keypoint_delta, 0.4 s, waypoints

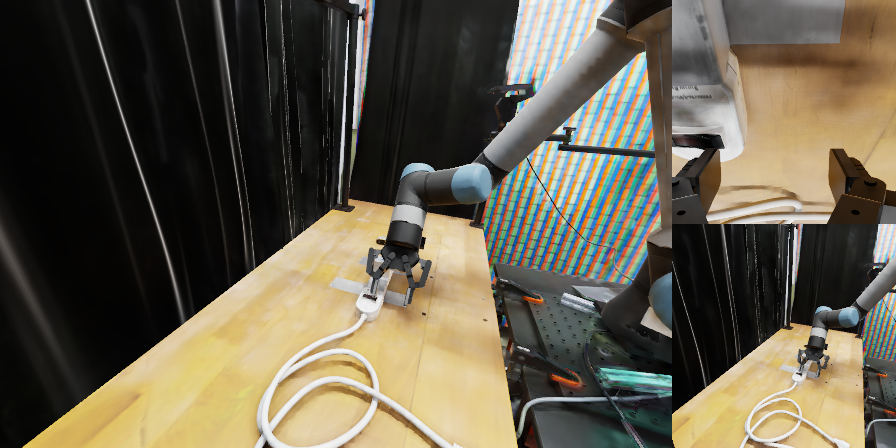R 132 369 481, -24 76 -60, 93 0 -38, 58. Camera 423, 2 40 92, 100 -4 0

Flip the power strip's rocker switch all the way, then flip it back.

R500503500497500501505500498
